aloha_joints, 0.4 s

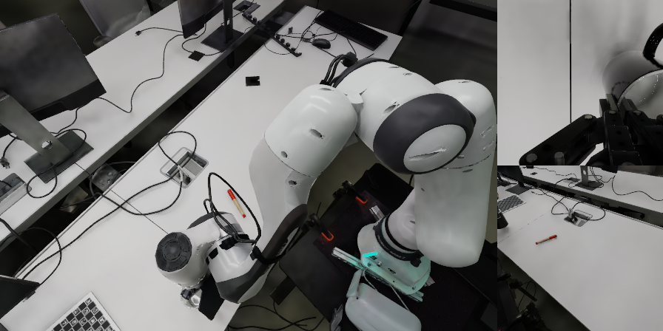R joints 21 33 36 -121 -30 143 64, 297 488 124, -3 1 -100, -24 97 1, 6. Camera 138 455 929, 39 -35 -85, -67 -74 0
[0.370, 0.571, 0.636, -2.109, -0.525, 2.500, 1.120, 0.06]

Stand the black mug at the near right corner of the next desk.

[0.429, 0.591, 0.608, -2.077, -0.560, 2.494, 1.182, 0.00]
